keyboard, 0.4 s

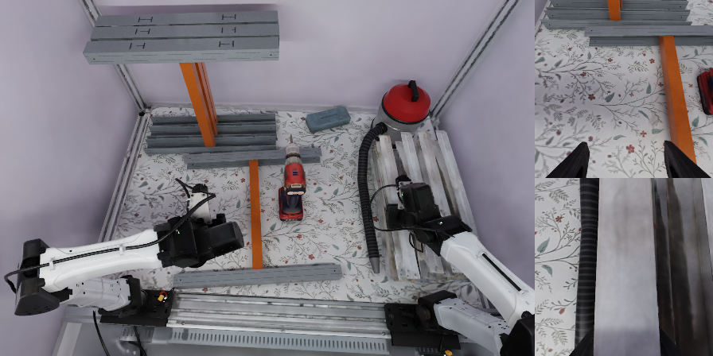R 369 846 359, 5 83 56, 100 -6 0, 45. L -163 758 303, -4 71 70, 100 0 6, 63. Camera 955, -1 87 49, 100 1 0

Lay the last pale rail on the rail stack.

R> a12 r75 s5 i5 z19 L> z2
